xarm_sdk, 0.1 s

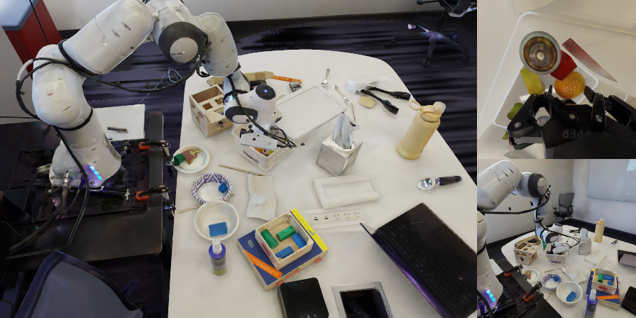R 559 159 10, -3 12 -99, -94 33 7, 76. Camera 353 -753 1087, 9 62 -78, 99 -14 0
arm.set_servo_cartesian([558.6, 159.5, 10.2, 176.1, 6.1, -109.5])
arm.set_gripper_position(734)

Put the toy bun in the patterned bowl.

arm.set_servo_cartesian([558.9, 159.7, 10.2, 176.2, 6.0, -109.5])
arm.set_gripper_position(730)
